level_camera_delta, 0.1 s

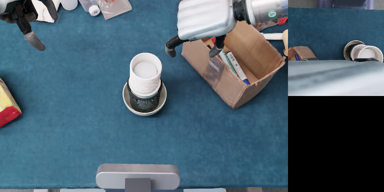R 108 594 375, -2 97 -26, -100 -3 -2, 70, tips -17 85 129, -31 145 144, -34 76 91, -46 75 79, -60 76 58. L -202 576 417, 63 74 -25, 10 24 97, 86, tips 6 77 133, 18 155 138, 25 79 87, 42 76 78, 55 79 64. Camera 859, 1 91 42, 100 -1 0

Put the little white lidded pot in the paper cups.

R526497501500501499507t500501500i500499500 L500500500500500500506t500501500i500500500
